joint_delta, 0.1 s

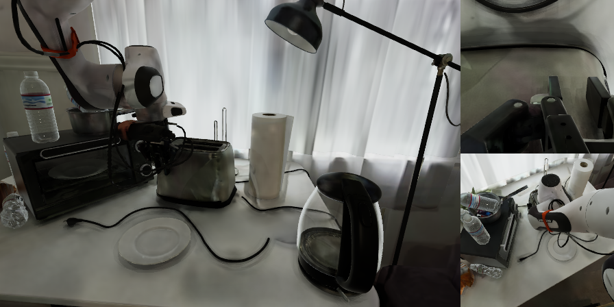R joints 0 16 9 -122 -8 148 14, 605 101 118, 16 1 -99, -2 100 1, 26. Camera 47 -304 403, 90 30 -33, 32 -95 2

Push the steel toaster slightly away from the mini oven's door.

R503504496507492499510499
